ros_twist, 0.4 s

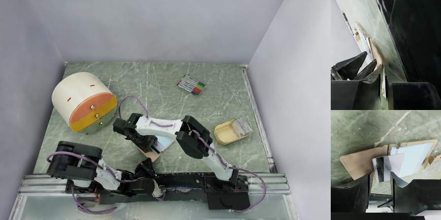R 176 35 25, 18 -19 -97, 72 -65 26, 33. L 105 44 11, 64 -55 -54, -39 37 -84, 4. Camera -180 10 948, 52 -4 -85, -1 -100 4

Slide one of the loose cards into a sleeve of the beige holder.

right_twist: {linear: {x: 0.030, y: -0.029, z: -0.001}, angular: {x: 0.00, y: 0.00, z: 0.00}}
right_gripper: {position: 0.034}
left_twist: {linear: {x: 0.000, y: 0.000, z: 0.000}, angular: {x: 0.00, y: 0.00, z: 0.00}}
left_gripper: {position: 0.000}
